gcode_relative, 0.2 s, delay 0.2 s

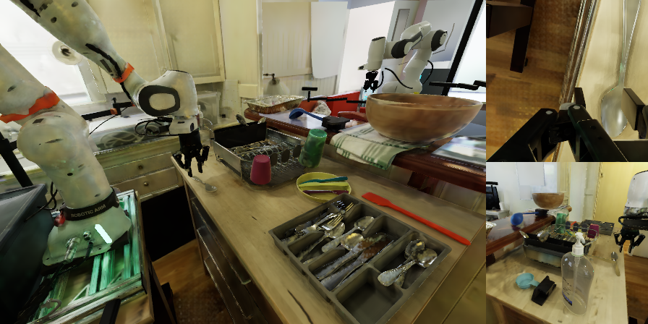R 320 15 82, -3 -1 -100, 97 24 -3, 36. Camera 181 -646 425, 42 80 -44, 87 -49 -6

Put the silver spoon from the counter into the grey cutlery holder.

G91 G1 X0.0 Y0.0 Z0.0 A0.0 B0.0 C0.0 S35.7
